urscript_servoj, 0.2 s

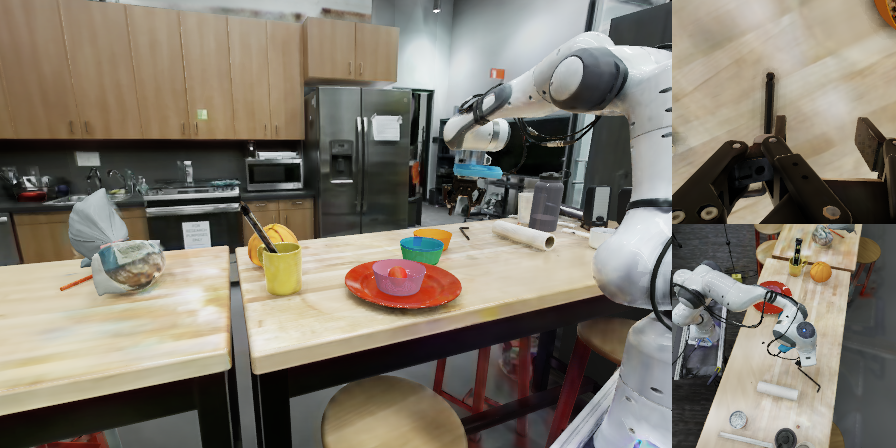R joints -36 18 5 -95 3 118 12, 581 -334 90, 10 3 -99, 69 72 9, 54. Camera -40 654 330, 78 -58 -24, -60 -80 -1
servoj([-0.6229, 0.3061, 0.0891, -1.6553, 0.0491, 2.0564, 0.2062])
rq_move(98)

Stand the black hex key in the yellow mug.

servoj([-0.5918, 0.4986, 0.0043, -1.4414, -0.0230, 2.0312, 0.2305])
